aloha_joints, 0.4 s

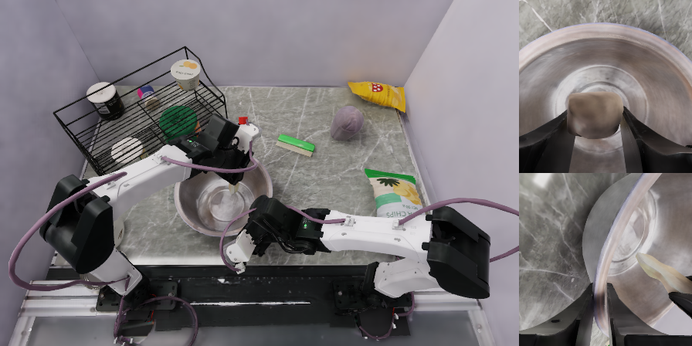R joints 66 81 44 -13 -2 -71, 168 12 101, 23 61 -76, 59 53 61, 15. L joints -38 94 69 -29 3 1, 313 56 133, 43 -41 -80, -65 -76 3, 44. Camera -123 8 861, 51 -2 -86, -1 -100 2
[-0.661, 1.637, 1.204, -0.511, 0.057, 0.024, 0.51, 1.145, 1.414, 0.760, -0.221, -0.033, -1.231, 0.17]

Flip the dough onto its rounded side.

[-0.615, 1.364, 0.795, 0.096, 0.112, -0.023, 0.48, 1.145, 1.414, 0.760, -0.221, -0.033, -1.231, 0.08]
